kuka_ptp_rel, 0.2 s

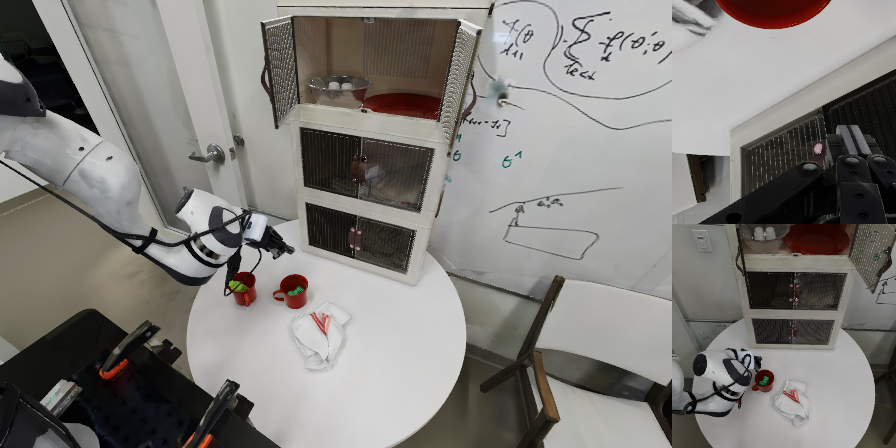R joints 63 77 -43 -118 5 195 89, 607 82 208, 55 -38 -74, 63 77 7, 0. Camera 117 -355 821, 68 38 -62, 49 -87 0

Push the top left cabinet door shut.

PTP_REL {A1 4.71, A2 -6.75, A3 -4.00, A4 -3.93, A5 -0.13, A6 -3.94, A7 -1.29}
